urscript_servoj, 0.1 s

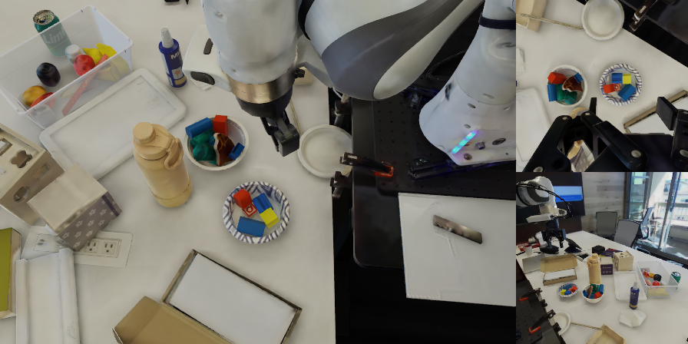R joints 11 -10 14 -146 -8 127 -3, 372 143 366, -8 -20 -98, -54 83 -12, 74. Camera 364 511 921, 3 -46 -89, -100 -8 0
servoj([0.1962, -0.1807, 0.2428, -2.5447, -0.1327, 2.2102, -0.0553])
rq_move(41)

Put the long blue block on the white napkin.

servoj([0.2390, 0.1484, 0.2933, -2.3952, -0.3207, 2.2869, -0.1116])
